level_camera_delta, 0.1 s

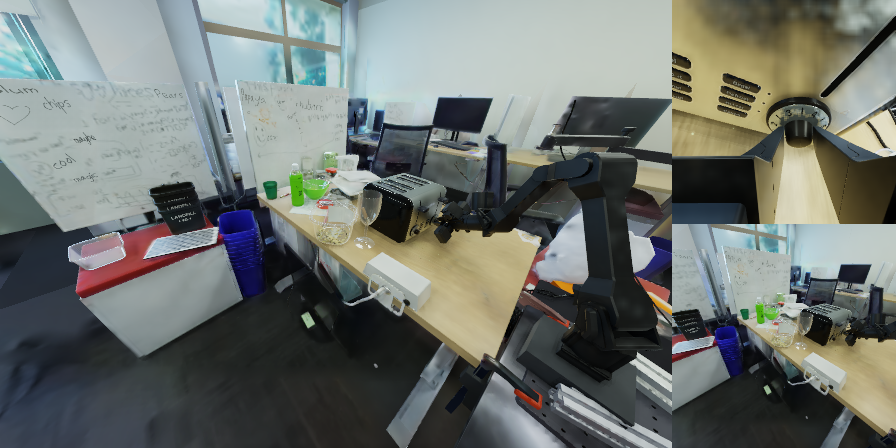R 436 425 717, -36 47 81, 69 -45 57, 20. Camera 476, 1 53 85, 100 -2 0

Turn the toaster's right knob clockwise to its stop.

R501501500484520536498
